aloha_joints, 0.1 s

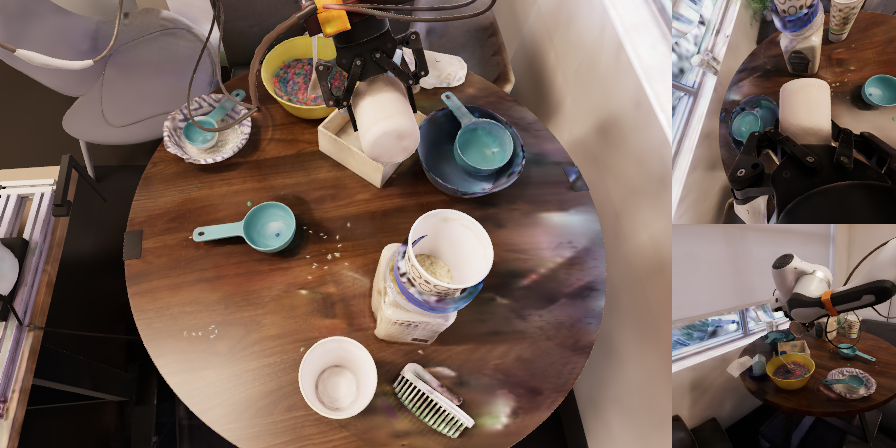R joints 42 40 -39 -69 -14 113 -74, 770 76 142, 28 -54 -79, -96 -10 -27, 79. Camera 669 -330 619, 4 45 -89, 100 -6 1
[0.725, 0.701, -0.680, -1.212, -0.240, 1.979, -1.293, 0.91]

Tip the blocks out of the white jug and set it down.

[0.681, 0.643, -0.625, -1.268, -0.163, 2.029, -1.356, 0.45]
